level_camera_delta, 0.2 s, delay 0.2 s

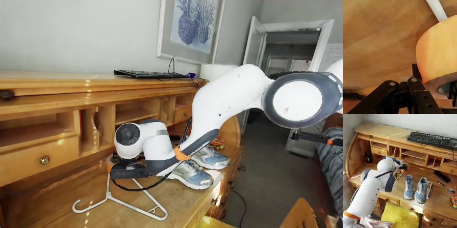R -153 428 687, -13 69 71, -98 0 -18, 28. Camera 473, 2 26 96, 100 -9 0

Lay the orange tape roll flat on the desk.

R513477458501500499472
